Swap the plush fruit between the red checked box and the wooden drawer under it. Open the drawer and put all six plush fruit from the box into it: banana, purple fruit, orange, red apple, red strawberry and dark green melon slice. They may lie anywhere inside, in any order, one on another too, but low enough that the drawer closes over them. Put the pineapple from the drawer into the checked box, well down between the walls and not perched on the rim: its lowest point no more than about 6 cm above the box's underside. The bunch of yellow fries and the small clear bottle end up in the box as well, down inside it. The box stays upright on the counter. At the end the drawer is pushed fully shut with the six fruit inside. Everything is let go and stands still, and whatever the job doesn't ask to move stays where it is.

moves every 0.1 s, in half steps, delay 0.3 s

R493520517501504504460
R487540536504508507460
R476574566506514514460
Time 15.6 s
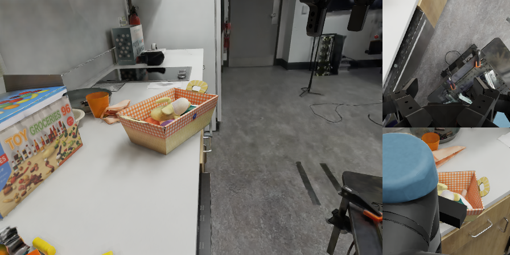C527 R555515350499600503591500543085

R466604590508518521490
R457630612509522526460
R453648626510526528464
R451658633512528531477
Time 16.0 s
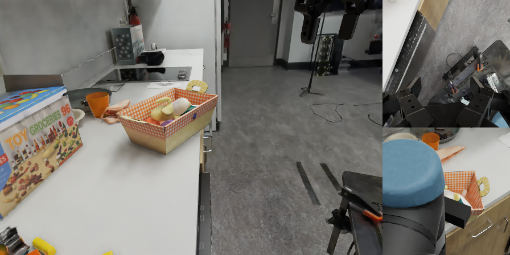C527 R553518354496600505592502540069

R450664637512528531480
R449666639511528533486
R449666639511528533500
R450668642511528533500
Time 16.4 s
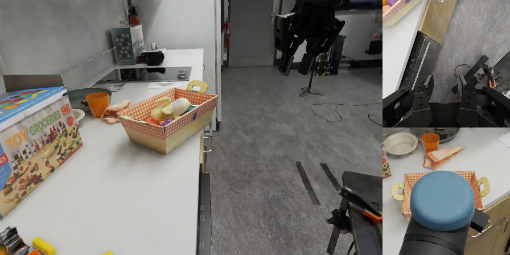C527 R547534368485598511594511531034

R451668640511530533500
R451668640511530533500
R451668640511530533500
R452668638511530533500
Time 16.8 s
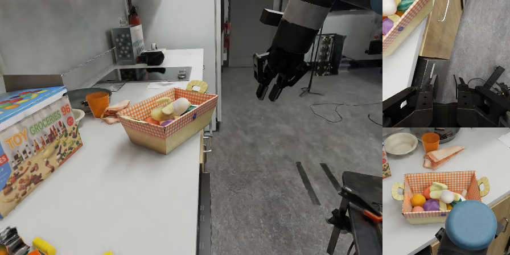C527 R541551384475595517595521522025

R450668637511530533500
R450668637511530533500
R450668635511528533500
R454662630510528530500
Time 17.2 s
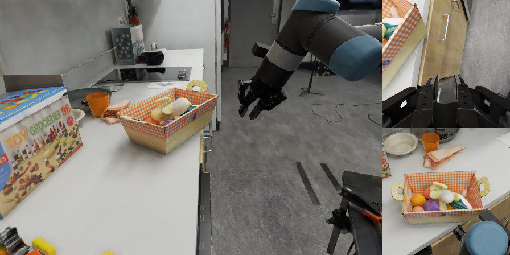C527 R535570401465590526593533512025

R456654623510526530500
R465630602507522525500
R470606583506518521500
R481574555504512514500
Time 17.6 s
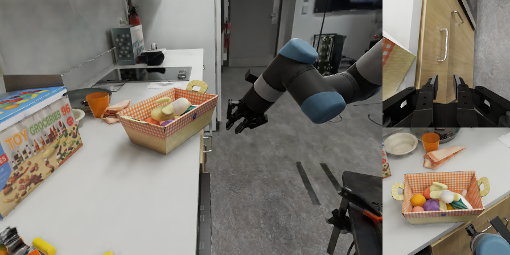C527 R528590419456583535589546503025

R489546534501508509500
R495528517
R498516508
R499508502
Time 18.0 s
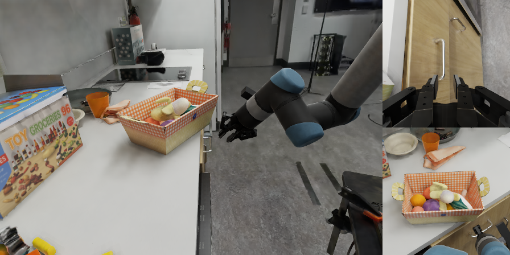C527 R524604431452577542584554497025

R500506500
R500504500
hold
hold
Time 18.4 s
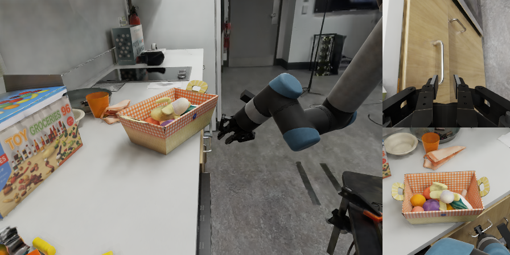C527 R523607433451576543583556496025

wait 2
R493508508492492500500
R485518516480484502500
R475528526472476504500
R467536532463470505500
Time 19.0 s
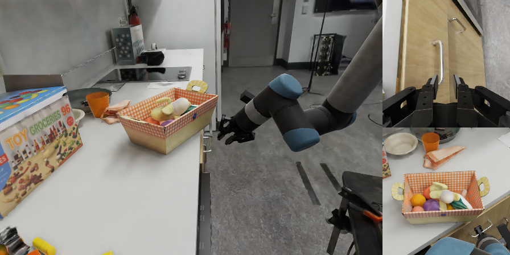C527 R523608433451576543583556495025

R464540535458468506500
R462540536456466507500
R463540531465472506500
R465540525471478506500
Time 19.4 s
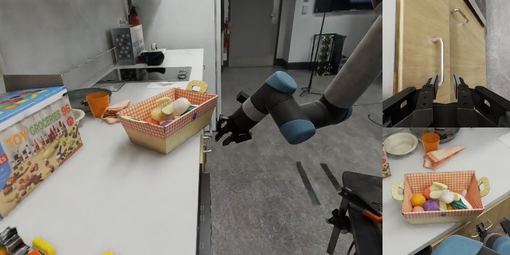C527 R521610435448578533582557496025

R468540517482486503500
R469540512489492501500
R477532506494496500488
R482522503498498501488
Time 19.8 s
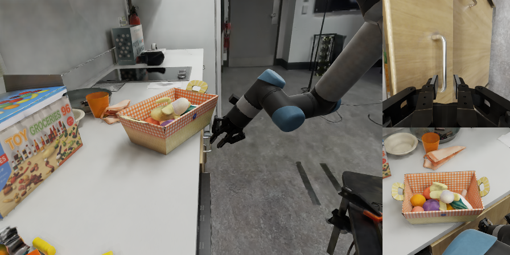C527 R516615440442581512581558497025

R500514500500498500488
R517508499
R549504496505504497495
R500500500500500500500
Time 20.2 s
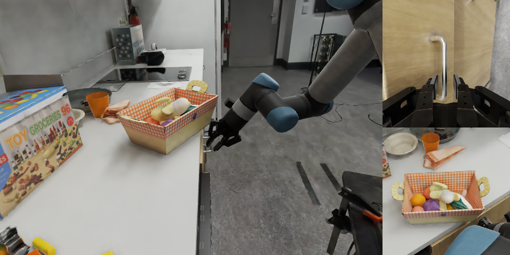C527 R513619441442581508581559497021

R500500500
R489500501
R490500499
R492500498
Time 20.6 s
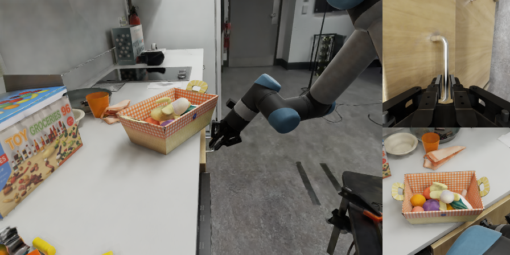C527 R514620441442581508581559497013

R494500498
R497500497
R497500497
hold
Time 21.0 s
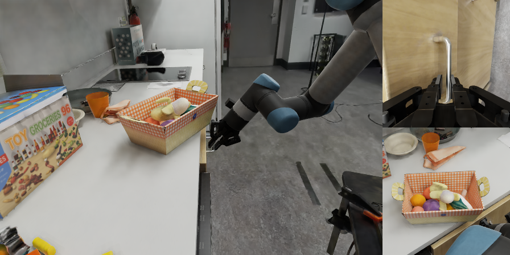C527 R513619441441581508581559497013

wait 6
R506500500
R513502500
R520502498
R524504497
R532502497
R540500498503502497500
R555500498507504496500
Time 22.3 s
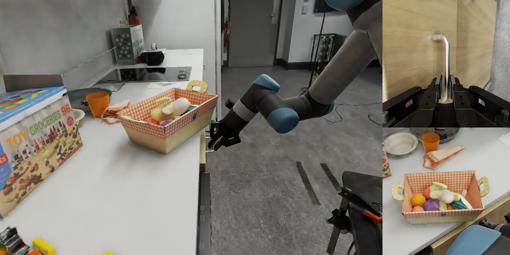C527 R513620441441581507581559497013

R568500498510506495500
R588500500515510492500
R603500498517512491500
R624500498520514489500
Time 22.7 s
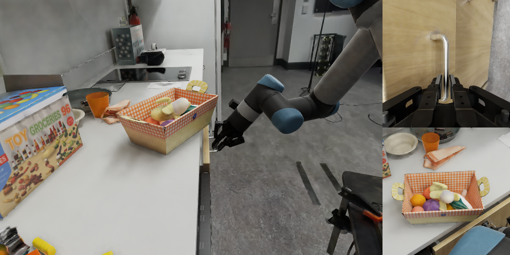C527 R518620440442581508581559498013

R639502498522516488500
R657502498525518487500
R670502498529518486500
R672500498530520484500
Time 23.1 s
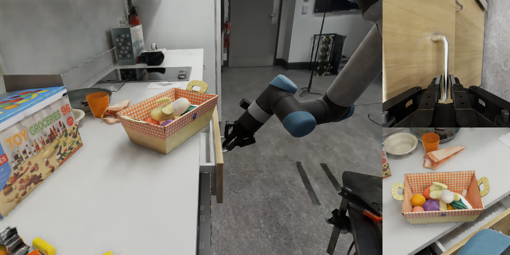C527 R528620440444582516582557498013

R672500498530520484500
R660500497527518485500
R649498498525516487500
R631498496522514488500
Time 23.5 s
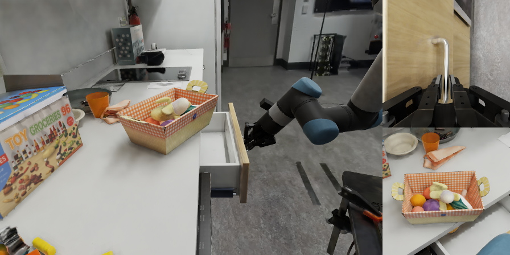C527 R544620440449582527585553499013

R616498498520514489500
R595498498515512492500
R580498499512510493500
R557500499508506494500
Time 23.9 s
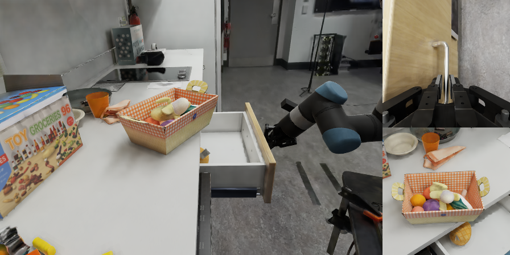C527 R564620440456580541588548498013

R538500499506504495500
R523502499
R515502498
R511502499
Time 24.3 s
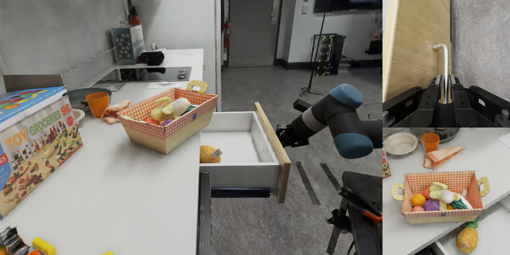C527 R573620439460579547589546498013

R509502499
R506502500
R504502499
hold
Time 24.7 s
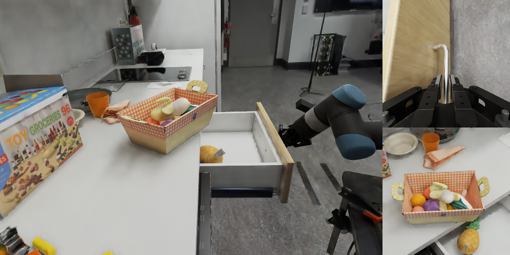C527 R575620439461579548589545498013

hold
hold
hold
hold
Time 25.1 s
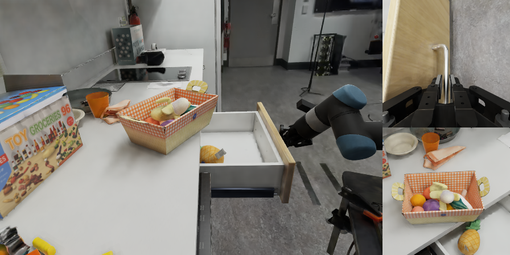C527 R576620439462579548589545497013

R507482485
R515464471
R516438448499492496500
R513418431497482491500
R504390405495468482500
R494370383493456475500
R461362375484460464500
R429364370477468453500
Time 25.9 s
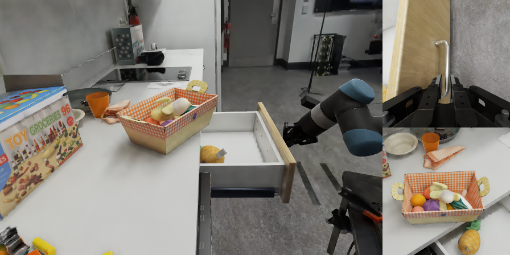C527 R578616435462580547590544498013

R385388390469492444500
R352408409465512437500
R355450435470522441500
R366486453477528447500
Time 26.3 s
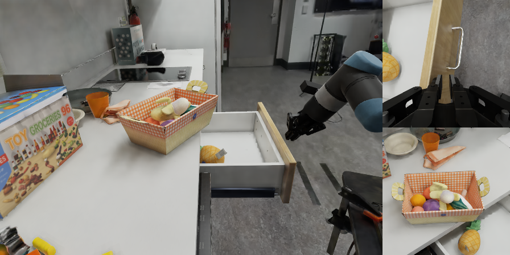C527 R574600420467588535595531511013

R408524472486520462500
R445556483492514477500
R481556492497508489500
R506548495499504496500
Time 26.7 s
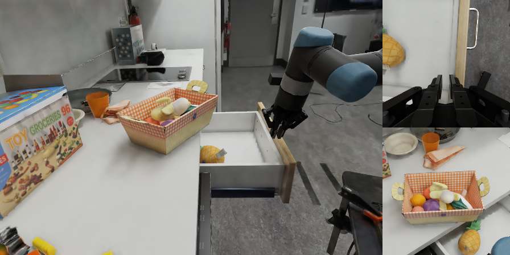C527 R559593411492597523600508502013

R521530498
R532518499
R547508498
R559502497
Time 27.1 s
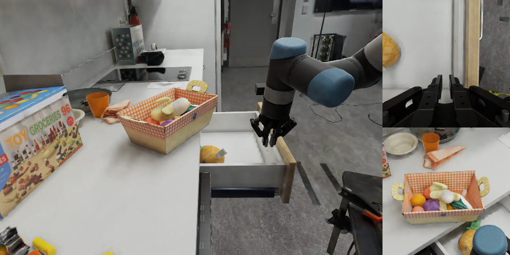C527 R555599410500598520600500497013

R572498497
R582498498
R584498499
R582496498
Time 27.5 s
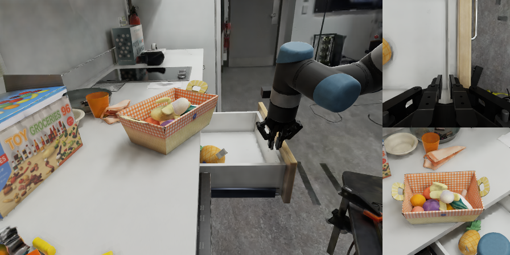C527 R559602410501598520600500497013

R561496498
R540496498
R521496500
R508496500
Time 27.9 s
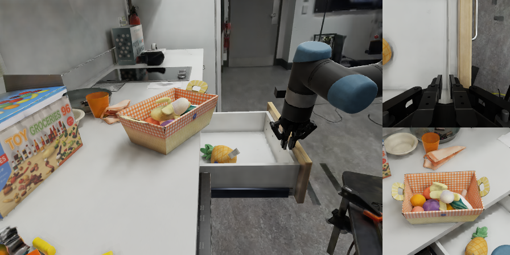C527 R569602409501598520600500497013

R502496501
R498496501
R496498501
R496498501
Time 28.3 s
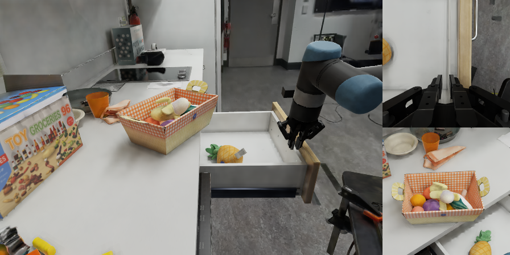C527 R574602409501598520600500497013

R496500501
R496500501
hold
hold
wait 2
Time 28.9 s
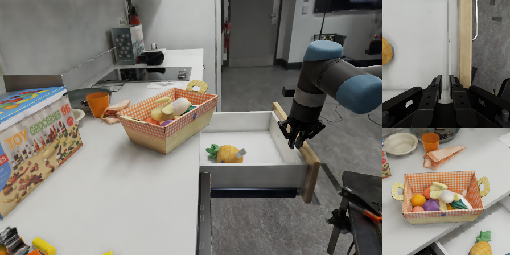C527 R574601409500598521600500497013

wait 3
R489476501
R479452500
R456426501499494498500
R439408502499488496500
R403396504497470491500
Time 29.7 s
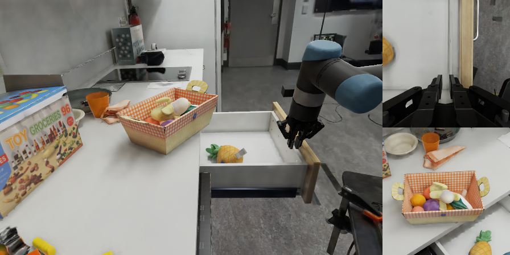C527 R574601409500598521600500497013

R375392506496454486500
R347388508493438481500
R330388509492426479500
R317390509490420478500
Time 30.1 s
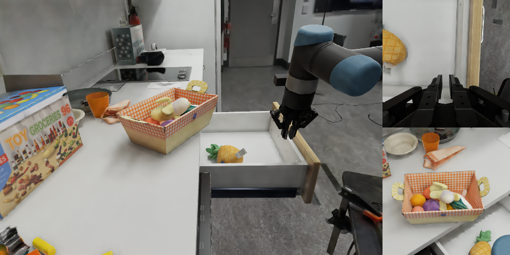C527 R567591410501598520600499502013

R311392509491416476500
R307398508491414476500
R303404509489412476500
R299412508489410474540
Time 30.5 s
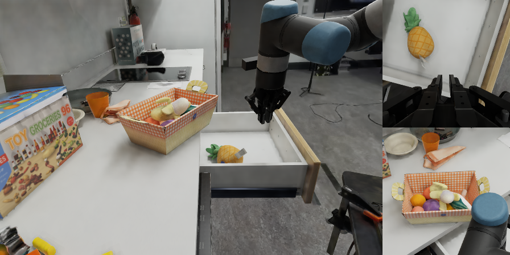C527 R547578411504598518595491530013

R297418509489410474540
R293428508489408474540
R291436507489408474540
R289444507489408474535
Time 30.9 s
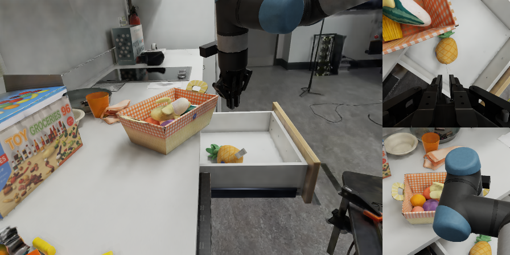C527 R527567413507599516580485558013

R287450506489408474522
R297458507489412476508
R306464505491416476505
R339472505491428481500
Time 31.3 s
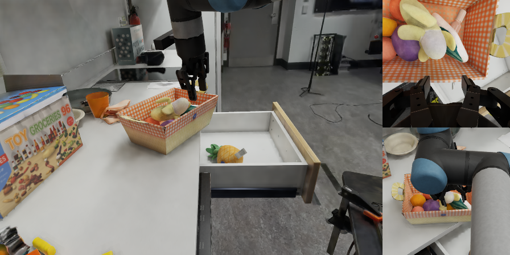C527 R498558415512598515546481587051

R367478503493442483500
R412486500495460488500
R446492498496476493500
R473498498499486496500
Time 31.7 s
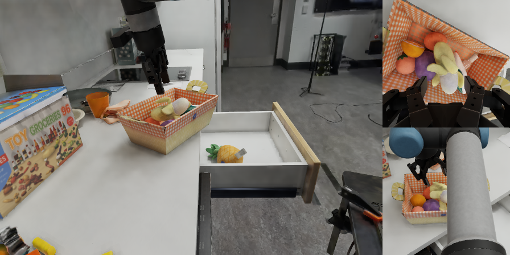C527 R475553416516597516512482598058

R488500498499494498500
R494502498
hold
hold
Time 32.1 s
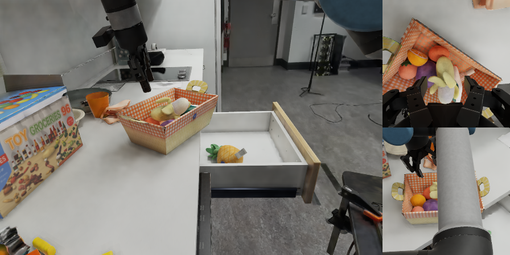C527 R467551416518597517499483599058

hold
hold
hold
hold
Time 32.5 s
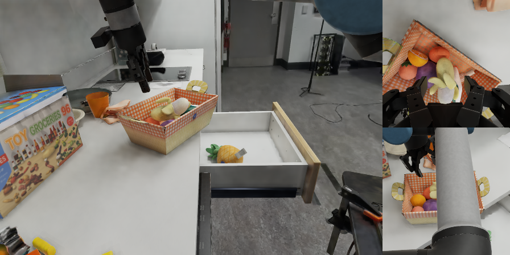C527 R466551416518597517498483599058

R507524504
R514550510
R523582515
R527604521500502500500
R527604521
R525596520
R522582517
